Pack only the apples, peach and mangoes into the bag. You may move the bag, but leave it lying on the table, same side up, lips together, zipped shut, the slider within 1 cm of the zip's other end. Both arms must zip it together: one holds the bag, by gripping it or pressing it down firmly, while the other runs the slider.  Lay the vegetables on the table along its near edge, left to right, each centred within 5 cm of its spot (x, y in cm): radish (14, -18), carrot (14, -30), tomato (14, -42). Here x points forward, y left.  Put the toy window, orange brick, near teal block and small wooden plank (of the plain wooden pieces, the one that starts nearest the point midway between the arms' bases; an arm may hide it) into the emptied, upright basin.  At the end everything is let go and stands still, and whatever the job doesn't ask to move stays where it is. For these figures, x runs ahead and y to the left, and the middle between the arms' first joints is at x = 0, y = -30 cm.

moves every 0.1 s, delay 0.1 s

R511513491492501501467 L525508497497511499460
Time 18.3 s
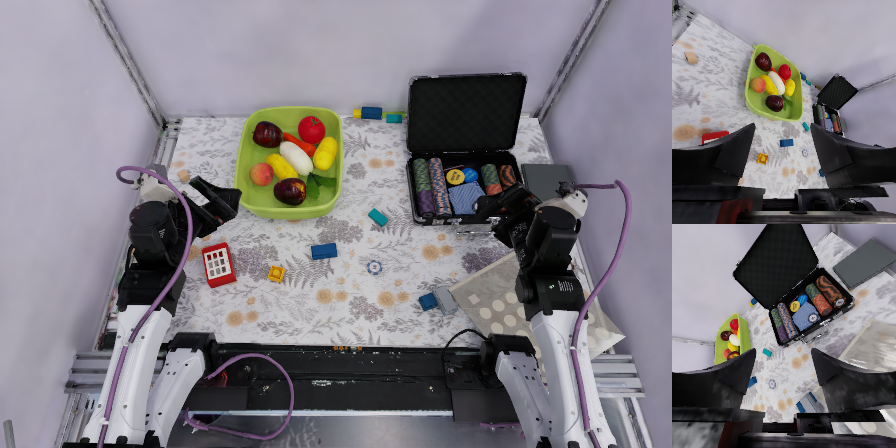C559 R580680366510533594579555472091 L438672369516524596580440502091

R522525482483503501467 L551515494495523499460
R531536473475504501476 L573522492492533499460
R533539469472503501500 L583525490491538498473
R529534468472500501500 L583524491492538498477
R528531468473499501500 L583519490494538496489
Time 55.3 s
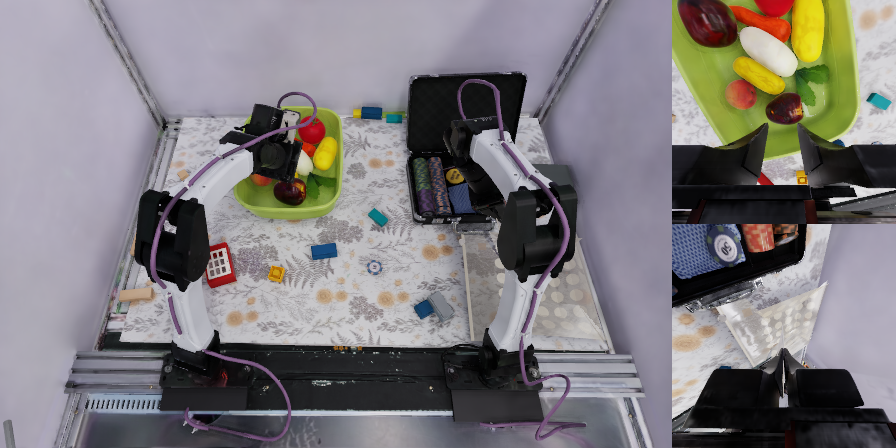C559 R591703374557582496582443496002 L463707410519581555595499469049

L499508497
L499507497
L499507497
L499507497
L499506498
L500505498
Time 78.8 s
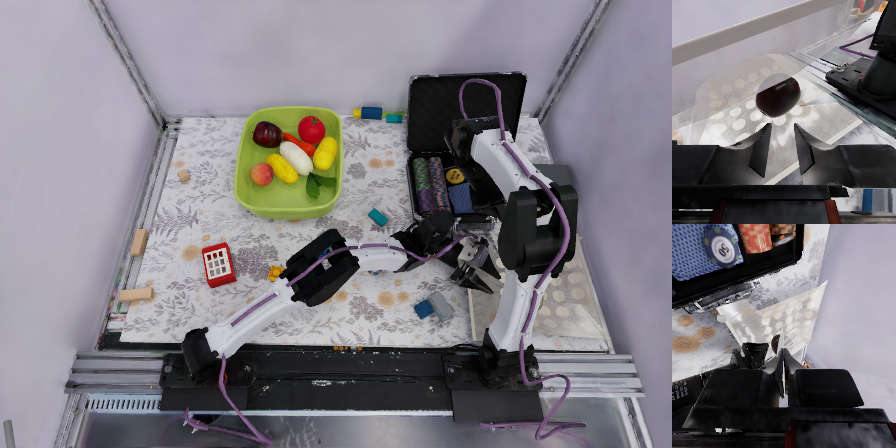C559 R592703374557582496582442495002 L589726342584508446445514417039

R498501498 L498503500
R498501498 L499502500
R499501498
R499501498
R499501498
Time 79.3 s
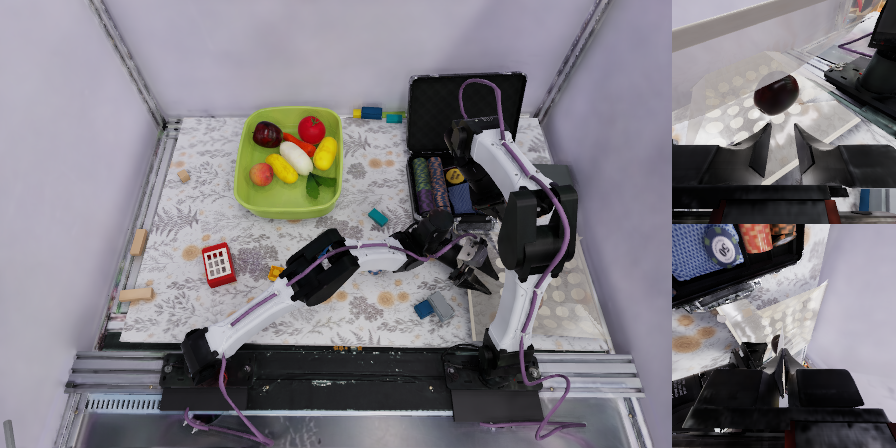C559 R591703374557582496582443495002 L588726342584509446445513417039

R499501498
R499501498
R499501498 L494498512503499499511
R499501498 L488496523505497499511
R499501498 L477494531508496500508
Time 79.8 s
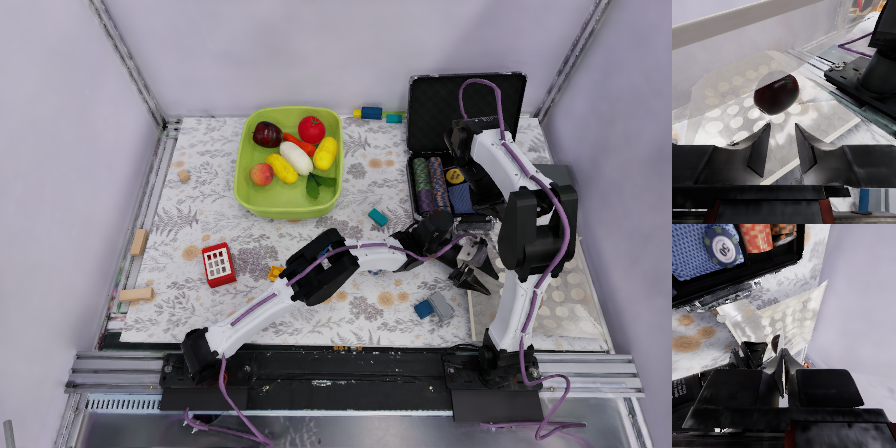C559 R591703374557582496582443495002 L587727342584509446445512417045

L470492535510495500500
L463492531512495501500
L460492525512496502500
L458494520512496503500
L458495519512496504500
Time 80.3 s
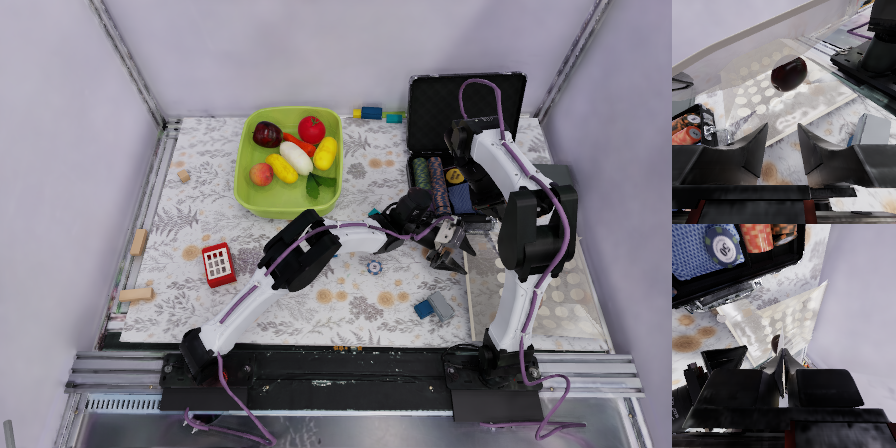C559 R591703374557582496582443495002 L574722355587517454451519415049

L454493518511494507500
L451491519509492510500
L446483517506488515500
L444475515503486518500
L440476520499479520500
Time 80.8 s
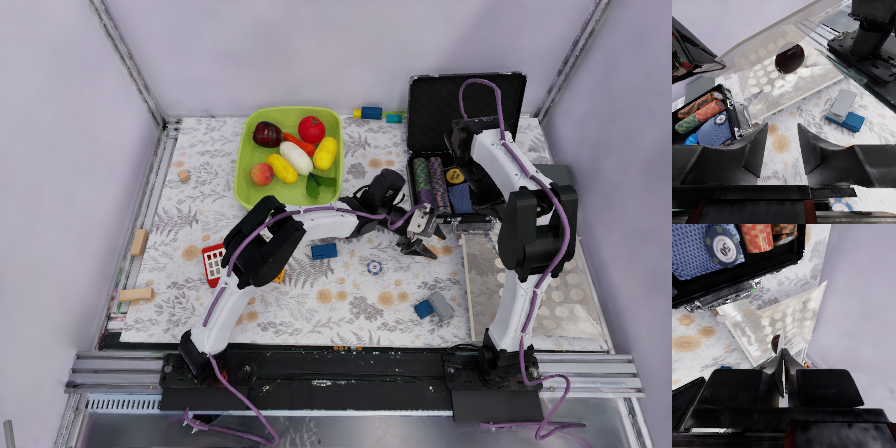C559 R591703374557582496582443495002 L555712361589528464458522412049

L438481526495473521500
L438496537491466520500
L441507545488461519500
L445515551486457516500
L448517554485455513500
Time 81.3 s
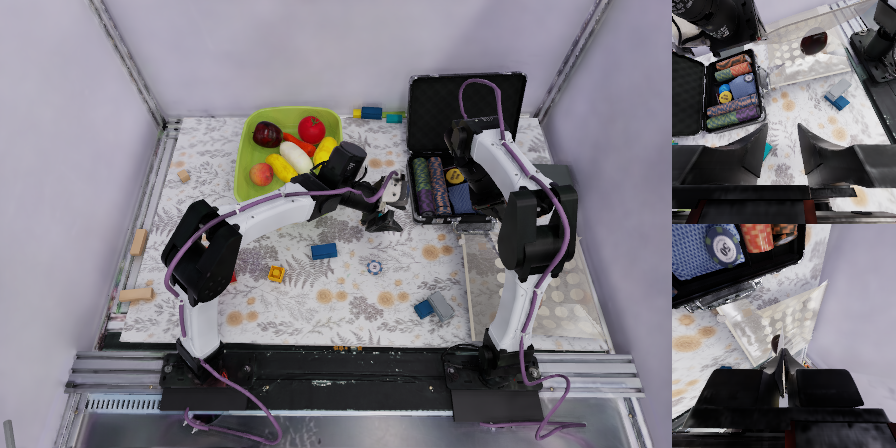C559 R591703374557582496582443495002 L532696372591542494486515402049

L451513555486454511500
L452508557487454509500
L451507558489453507500
L450507558489453506500
L450506559491452504500
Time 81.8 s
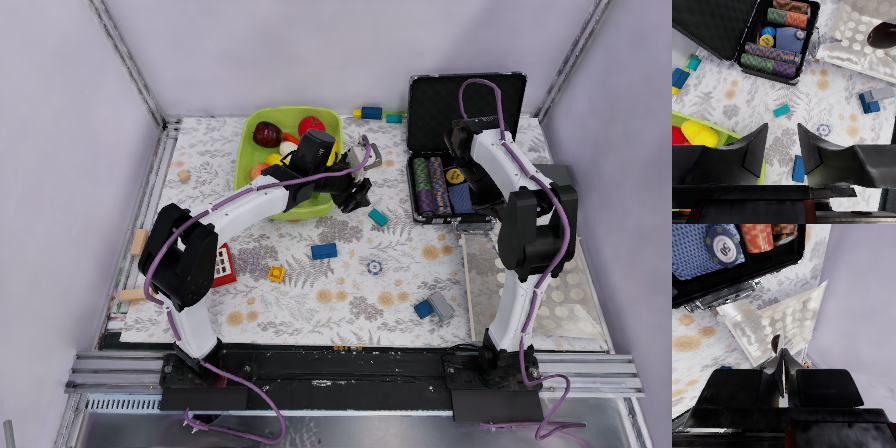C559 R591703374557582496582443495002 L512697390578553533537502407049

L450505560492452502500
L451503563495451499500
L452502565497451498500
L451506567498451497500
L450511567498451497500
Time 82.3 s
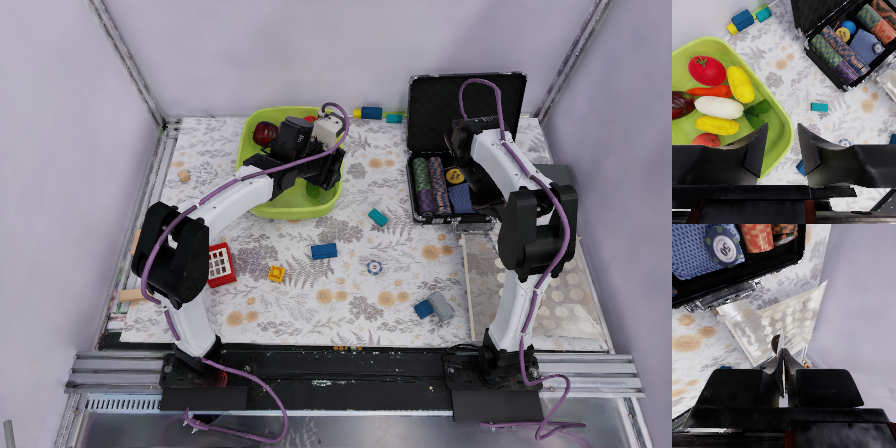C559 R591703374557582496582443495002 L492696407551558564580496440049

L449519568498451497500
L446523567498451497500
L445522566500450496500
L443520565502450496500
L442519564503450496500
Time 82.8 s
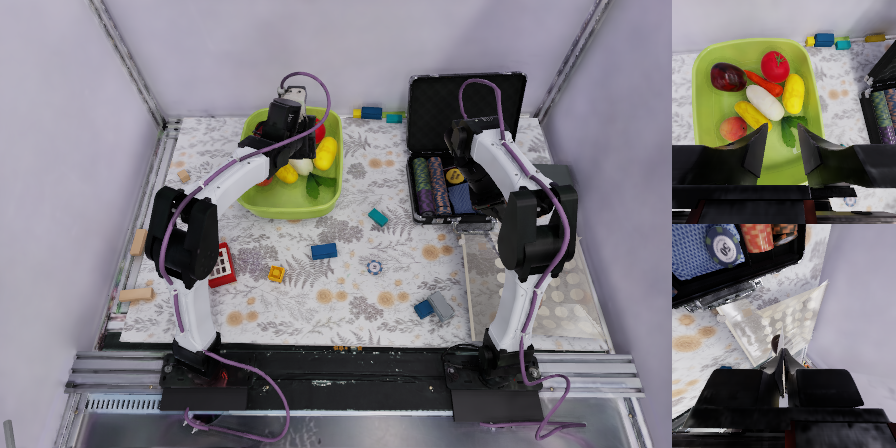C559 R591703374557582496582443495002 L473697428513557581599491491049

L441520563504450496500
L439522561504450496500
L438525558504450497500
L453526539502463499500
L469527519499475501500
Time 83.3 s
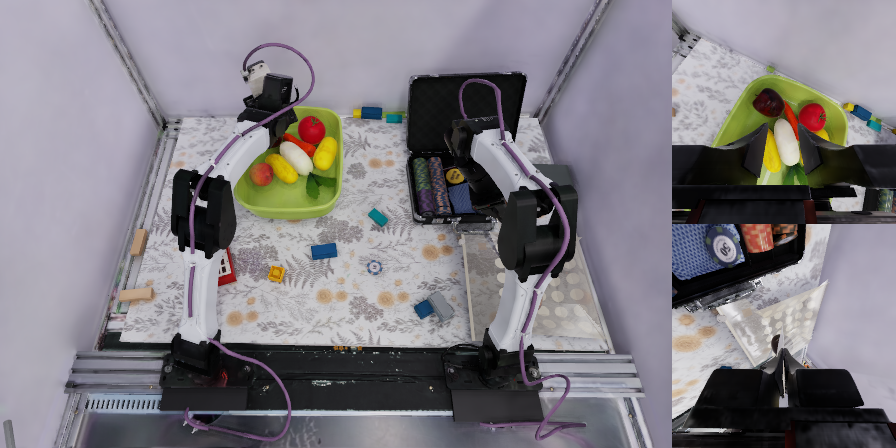C559 R591703374557582496582443495002 L453697452472551582589481542049

L484528500496486503500
L493521500497492504500
L498518503499495504500
L499518504499496504500
L500518504499497503500
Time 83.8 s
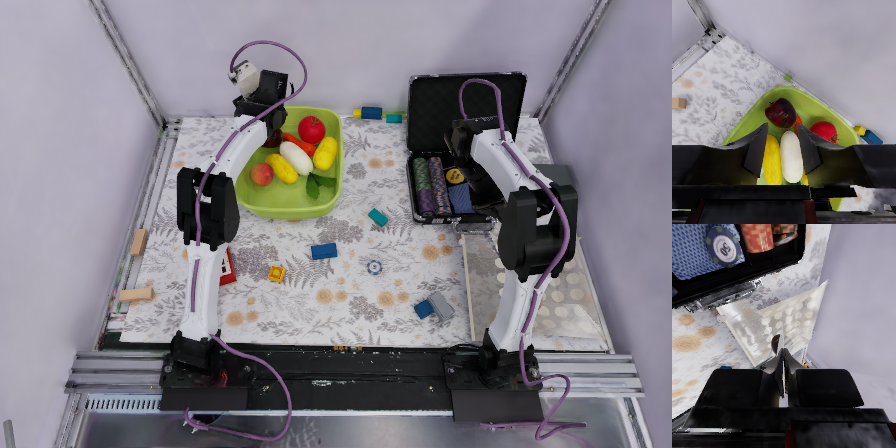C559 R591703374557582496582443495002 L446700453460552576581481555049

L502516503499498502500
L502510502
L502500502
L501494502
L500493502
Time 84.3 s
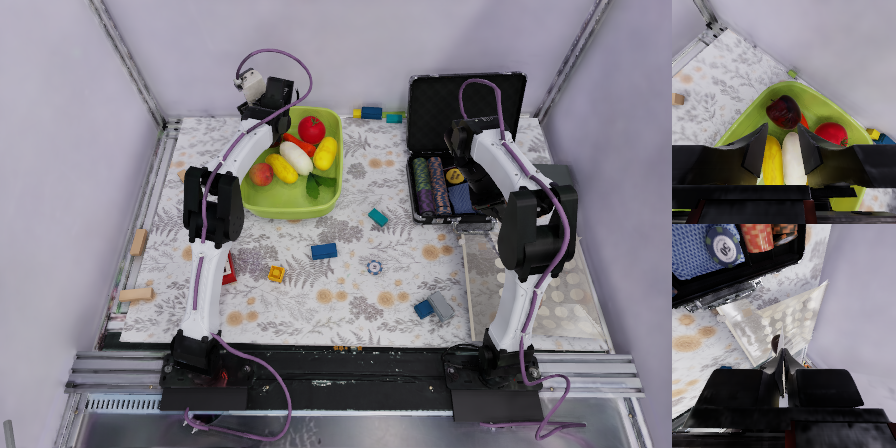C559 R591703374557582496582443495002 L446705453457552574580485558049

L500496501
L500497500
L500497500
L500497500
L500498500
L500498500
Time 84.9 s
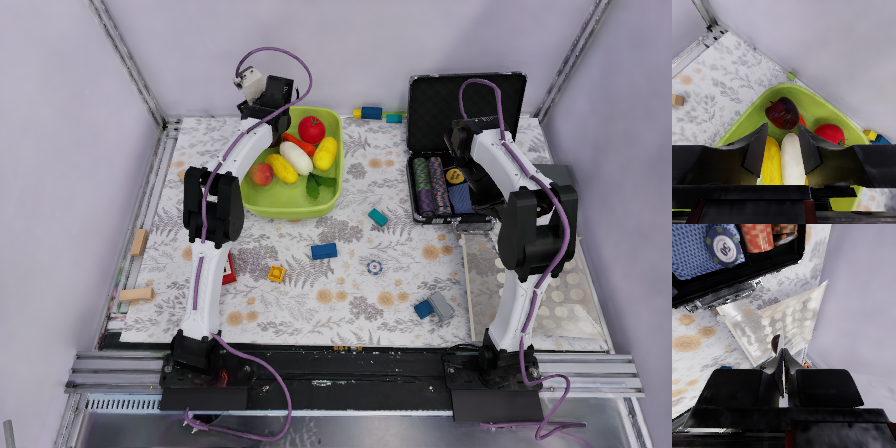C559 R591703374557582496582443495002 L446704454457552574580484558049

hold
hold
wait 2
L500513505500496500540
L501527510500493500540
L501529511500492500530
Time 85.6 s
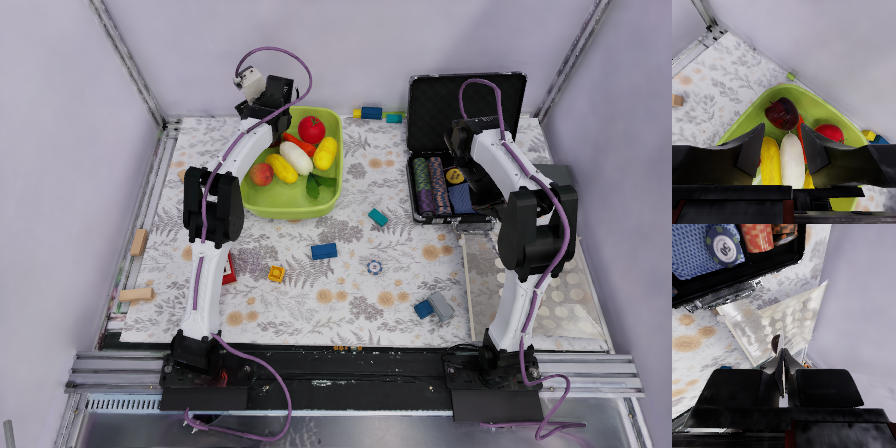C559 R591703374557582496582443495002 L446704455457551575580483558074

L500544512498491501500
L499551509495492502500
L499542507496493502500
L498538505496495502500
L496533502496496503500
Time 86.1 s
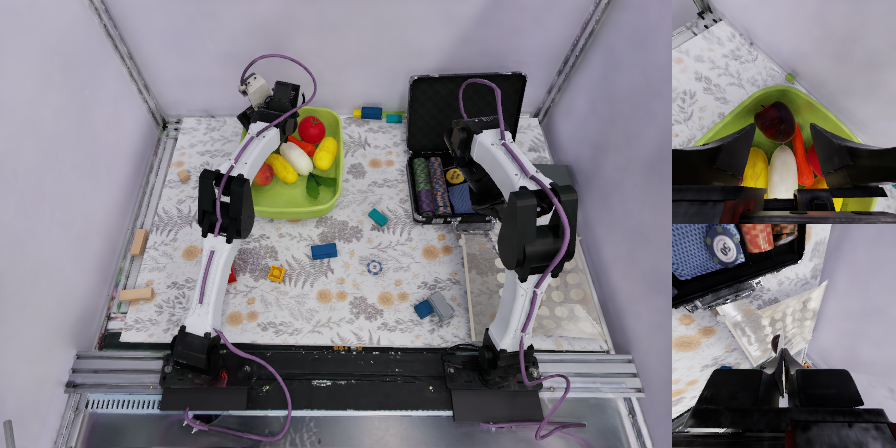C559 R591703374557582496582443495002 L446715461452550572575480564089

L496528503497497503500
L496523502497497503500
L495524501497498502500
L495523501497498502500
L495524501497498502500
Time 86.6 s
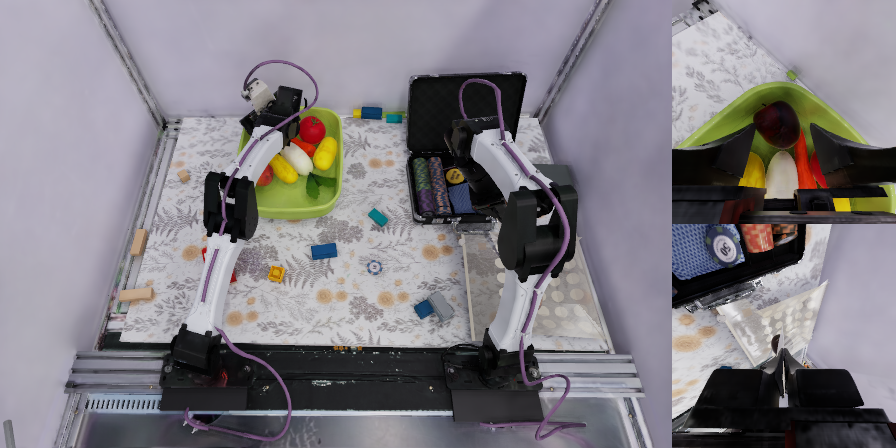C559 R591703374557582496582443495002 L446719462451550571574481565089

L494526502497498502500
L494527503497498502500
L493525503497498502500
L493520503498498502500
L493517501497498502500
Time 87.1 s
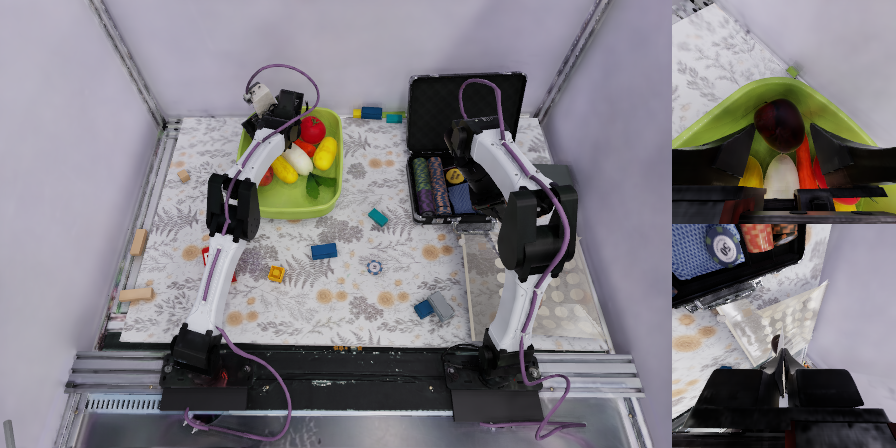C559 R591703374557582496582443495002 L447723463450550571574481565089

L494515499497499502500
L494514499497499502500
L494516497496499502500
L494516497496499502500
L495516497497499502500
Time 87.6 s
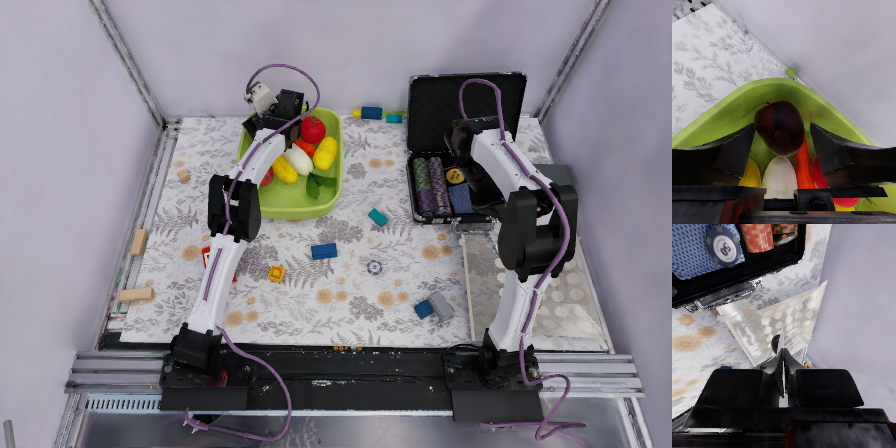C559 R591703374557582496582443495002 L447724464451550571574481565089

L495514497497499502500
L495509498498499502500
L496505498
L497505498
L498504498
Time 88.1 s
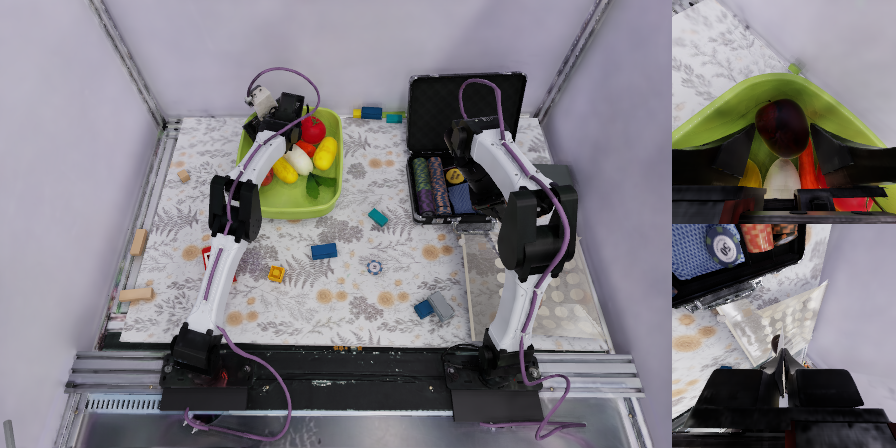C559 R591703374557582496582443495002 L446726464450551570573482566089

L499503499
L499502499
hold
hold
hold
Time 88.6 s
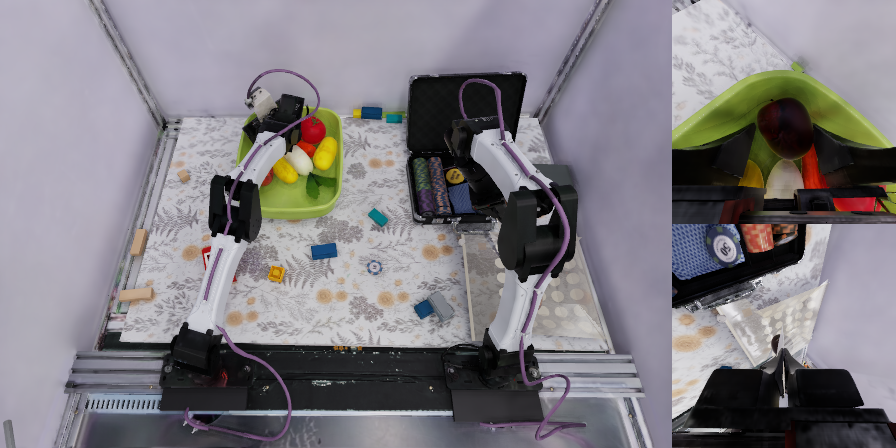C559 R591703374557582496582443495002 L446728463449551569573484566089

L500498501
L501498501
L501498501
L501497501
L501498501
L501498501
L501498501
L501498501
L501498501
L501497501500500499479
L501498501500500499479
L501498500500500500484
L500501499499500500491
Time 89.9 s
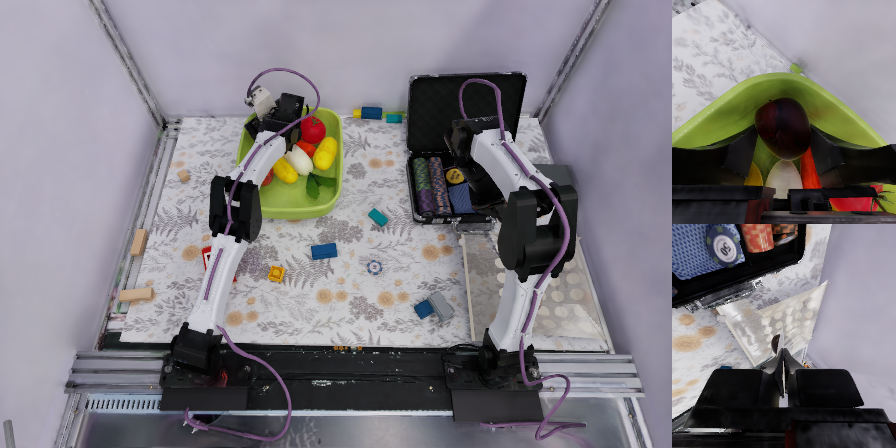C559 R591704374557582496582443495002 L446727464449551569573483566077

L500502498499500500492
L500502499499500500492
hold
hold
L501493497
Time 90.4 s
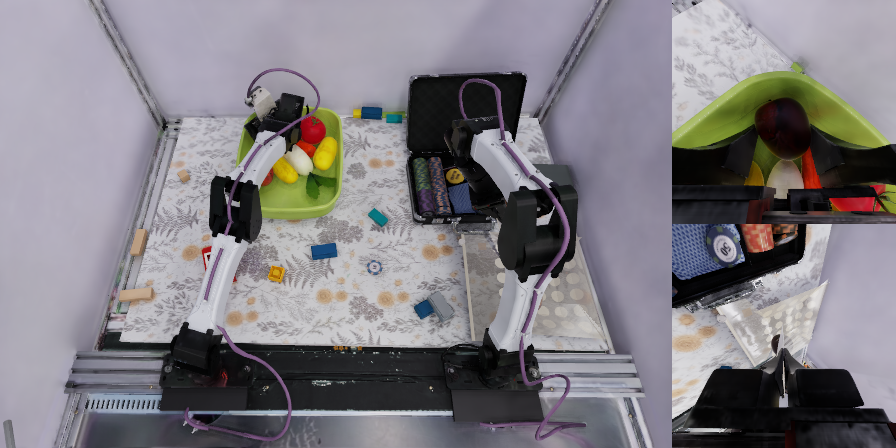C559 R591704374557582496582443495002 L446728463449552569573485566077

L502485494
L507467485
L511450476
L520432464
L532415458504500499490
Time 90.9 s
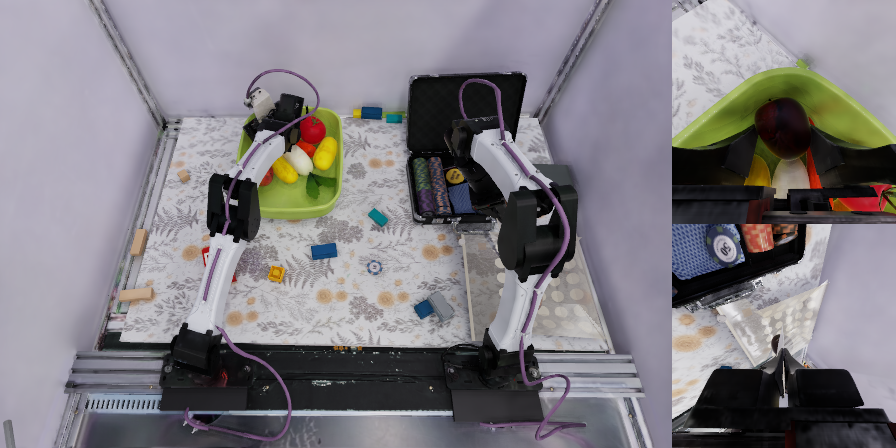C559 R591704374557582496582443495002 L445726459448554566573488567077

L544408452506501498490
L547410448506502498490
L548429441503508499490
L545450435501512500490
L546471431499519501490
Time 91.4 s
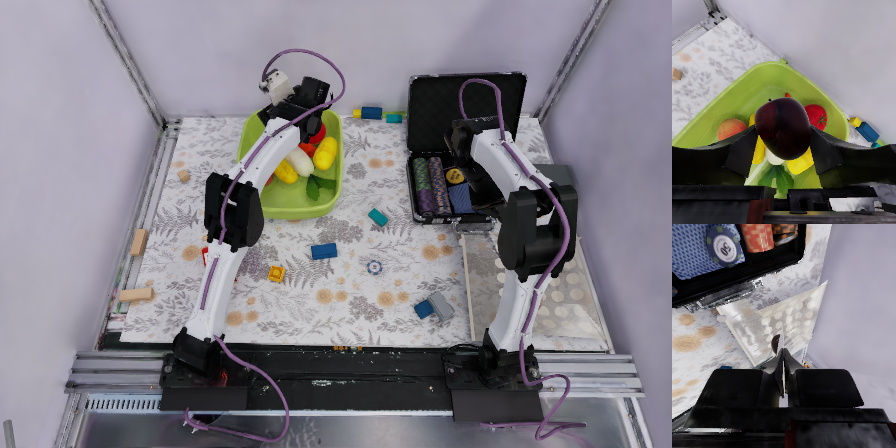C559 R591704374557582496582443495002 L463701444453552571578486561076

L552476435501525499490
L559476440503529497490
L565477443504533496490
L567478443504534495490
L568480442503535495490
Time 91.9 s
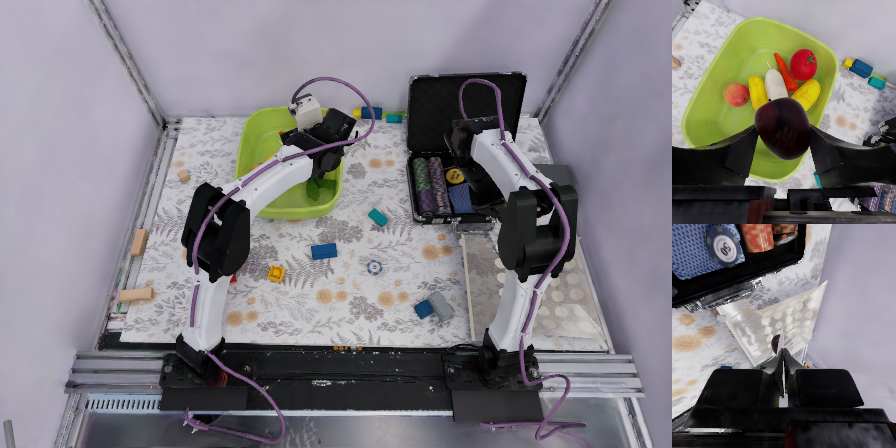C559 R591704374557582496582443495002 L482699418473555579593493537076

L567482440502536495490
L566483438502537496490
L564486436503537496490
L564487434503538496490
L564488434504538496490
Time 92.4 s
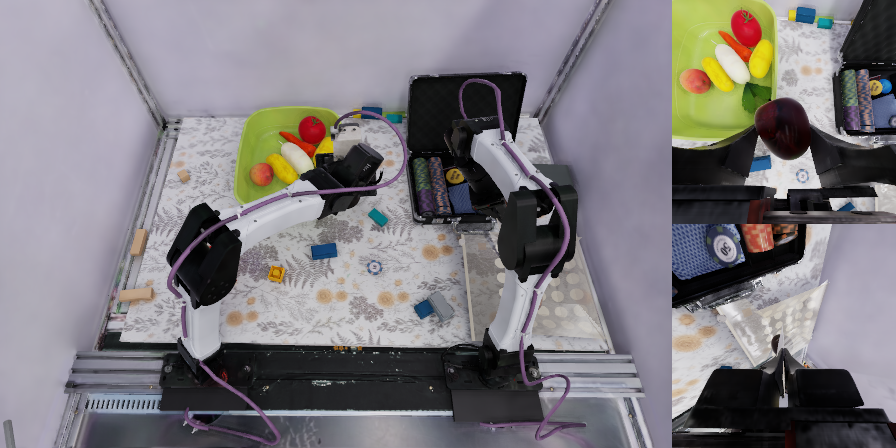C559 R591704374557582496582443495002 L505699396506557582600494497076

L564488433505539495490
L563488432505539495490
L563488431505539495490
L563487431505539495490
L563487430505539494490
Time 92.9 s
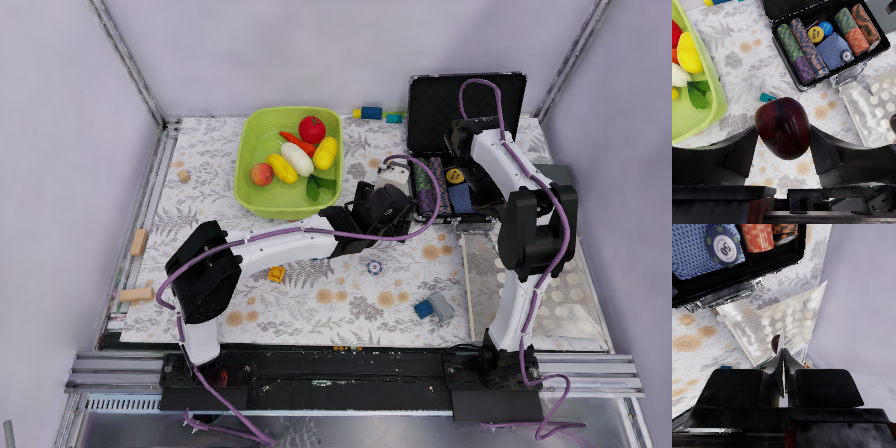C559 R591704374557582496582443495002 L527701373539557572589496455076

L563492431504540495490
L564499432504540496490
L565512445504537497490
L568520458504534497490
L566523477505528495490
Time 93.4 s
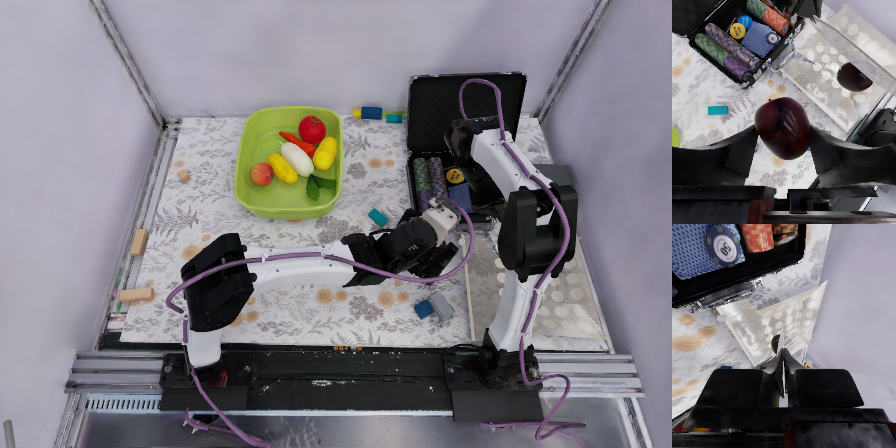C559 R591704374557582496582443495002 L549704352565556551563498422076

L563521491505524493490
L561518499505521491490
L560517504505519490490
L553512504504515490490
L545509505503512491490
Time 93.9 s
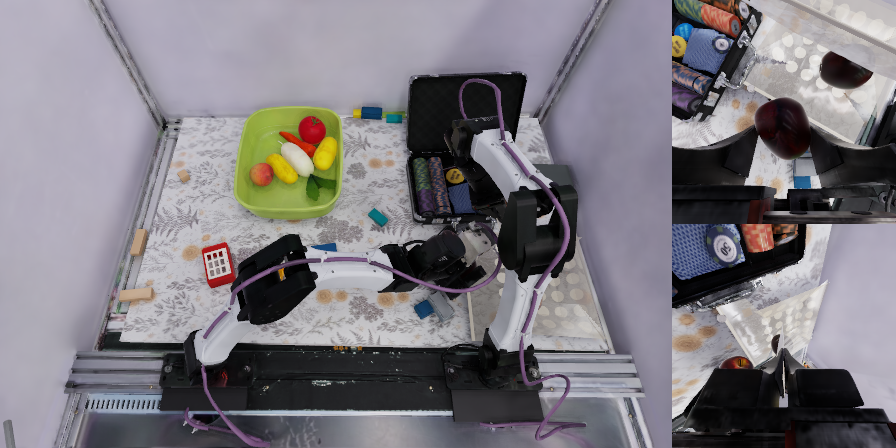C559 R591704374557582496582443495002 L568721351574556537544501410076

L538506506502508491490
L537504505502507491490
L528497503502505492490
L519494499501505493490
L509495496500505496490
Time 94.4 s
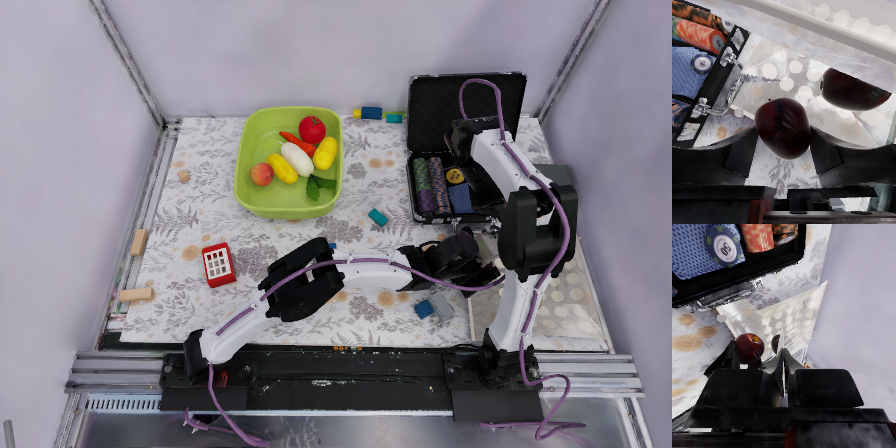C559 R591704374557582496582443495002 L579728355578552535540502408076

L507495495500505496490
L507495495500505496490
L507495496500504496490
L506495496500504496490
L505496498500503497490
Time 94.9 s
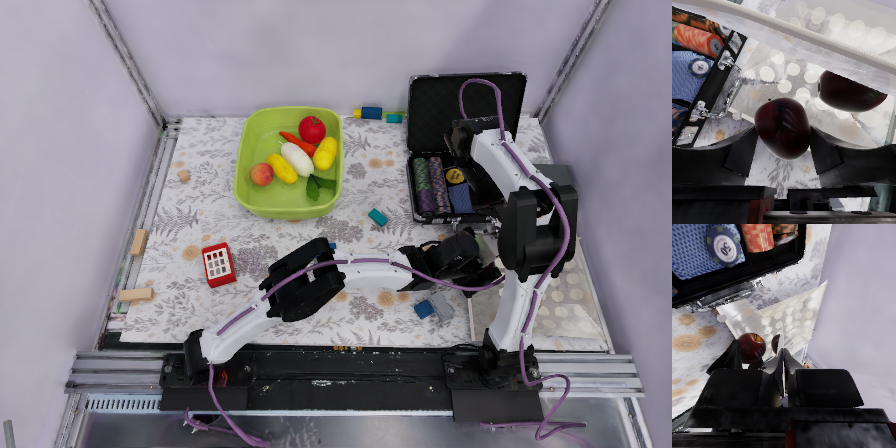C559 R591704374557582496582443495002 L580728354579551533538501407076

L503496498
L501498500
hold
hold
hold
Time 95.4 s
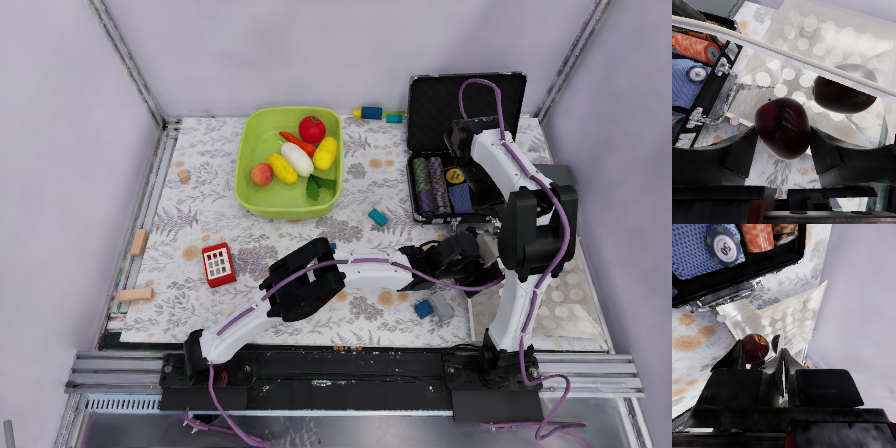C559 R591704374557582496582443495002 L582726353582549531535500406076

hold
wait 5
L499501500500499501515
L499501499500500501515
L499501499500500501513
hold
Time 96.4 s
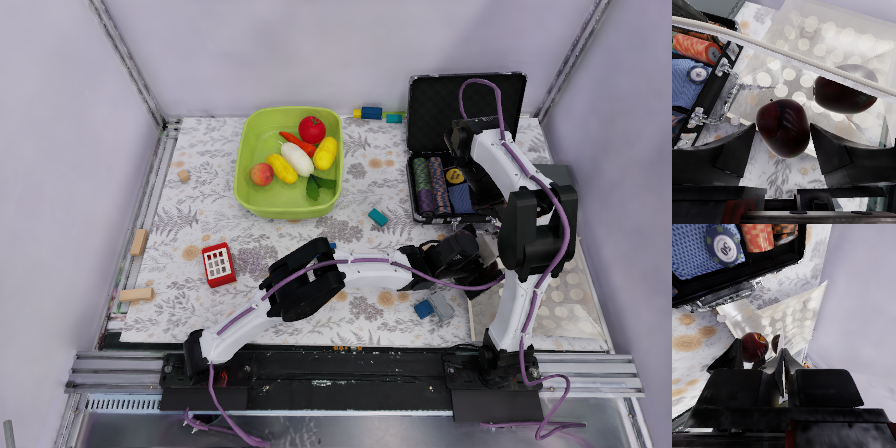C559 R591704374557582496582443495002 L582726354582549531535500406089

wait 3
L494496497
L489491496
L484485495
L483473494
L486455495502500495500
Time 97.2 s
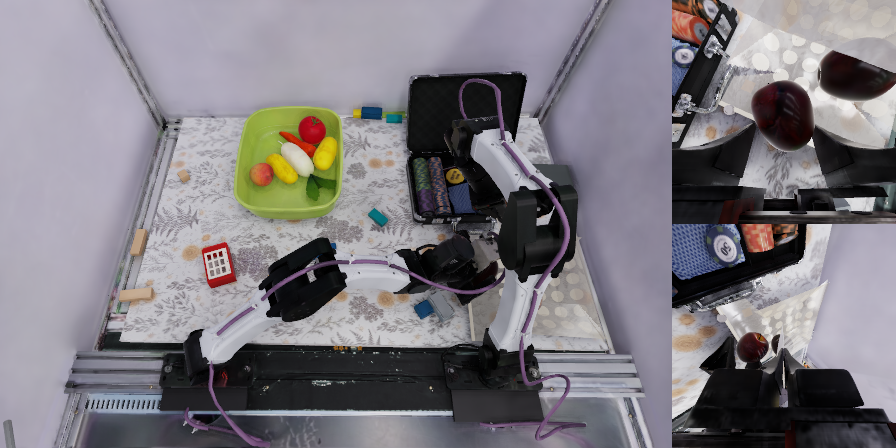C559 R591704374557582496582443495002 L577732352579554530535500406090

L487449495502500494500
L487451496502500494500
L487455495502500494500
L490465496501500495500
L495472498501500496500
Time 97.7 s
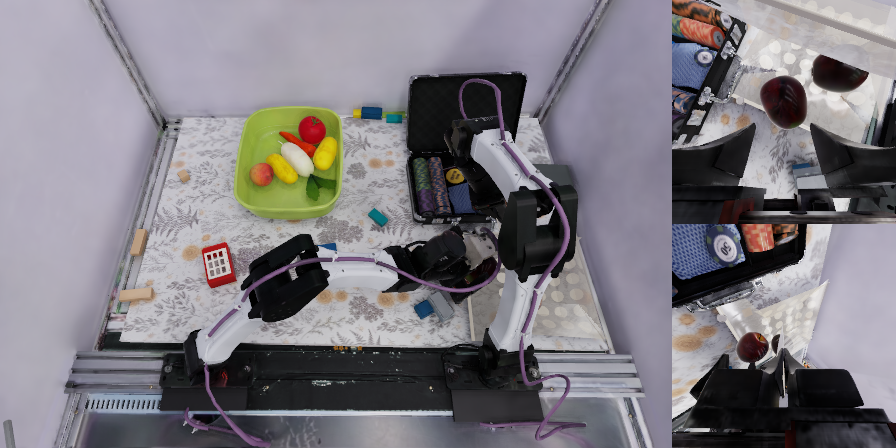C559 R591704374557582496582443495002 L572723350579553530536500407090

L500476500501500496500
L501479499501500496500
L501479499501500496500
L501479499501500496500
L501480500501500496500
L501482500501499497500
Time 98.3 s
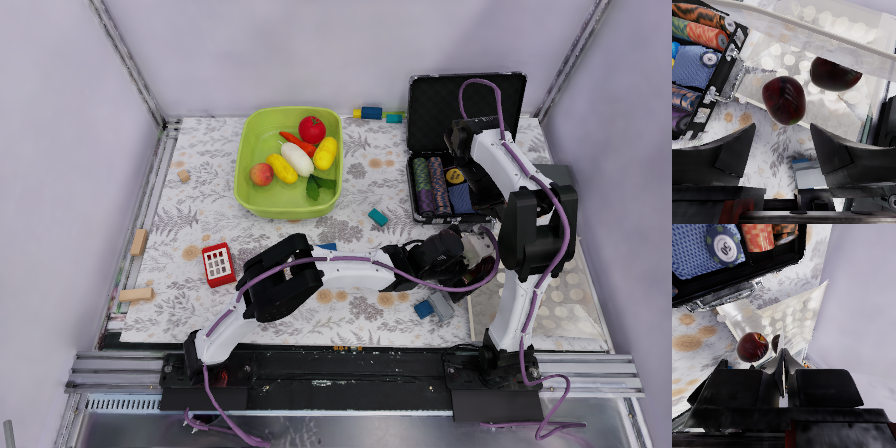C559 R591704374557582496582443495002 L571720350580551531536500407090

L501489500
L500498500
L499504501
L499506501
L499506501
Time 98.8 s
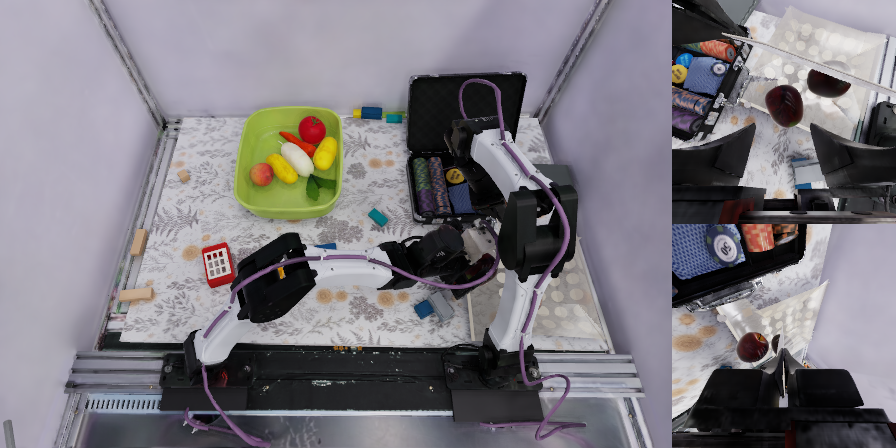C559 R591704374557582496582443495002 L571715350582548531536500407090

L499506501
L499506501
L500505500
L500505500
L500505499
L500505500
L500505500
L500505500
L500504500
L500504500
L500504500
L500504500
L499507501501508498460
L498511503502516497460
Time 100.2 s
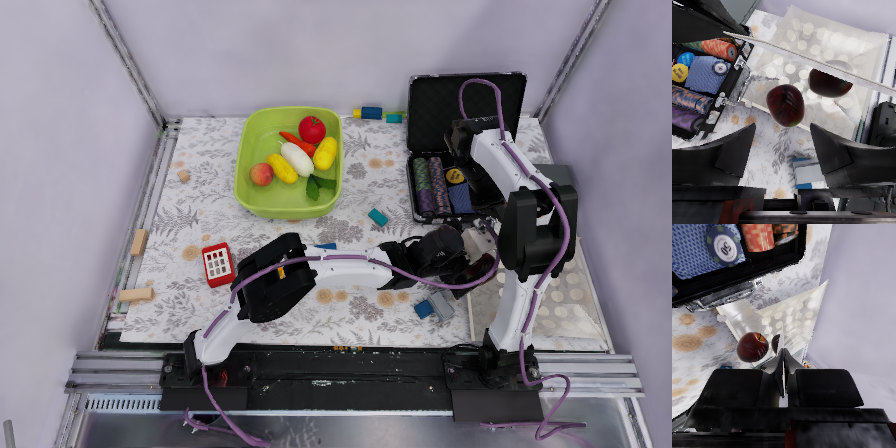C559 R591704374557582496582443495002 L571715350581549532536501407085

L498514504504523495460
L499512506506528493487
L501508504507530490492
L503506497507533488500
L505506491507533487500
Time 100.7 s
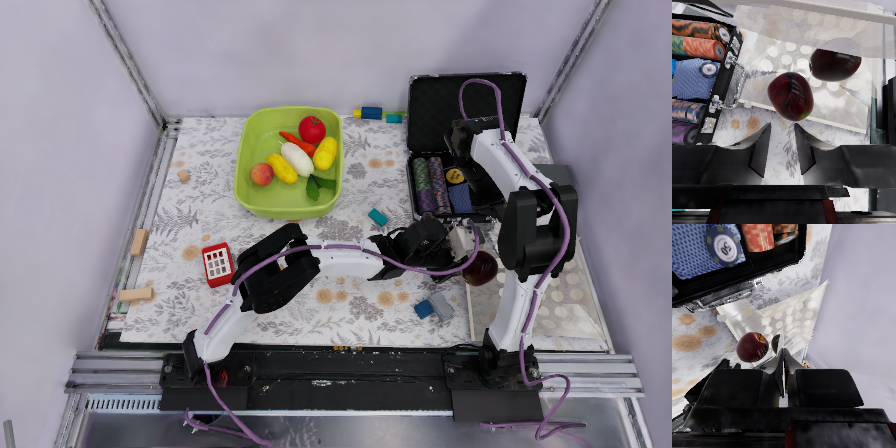C559 R591704374557582496582443495002 L568722354587547516517501401040

L505505487507532486500
L504507486506531486500
L502508485506530486500
L502508485506530485500
L501507486506529485500
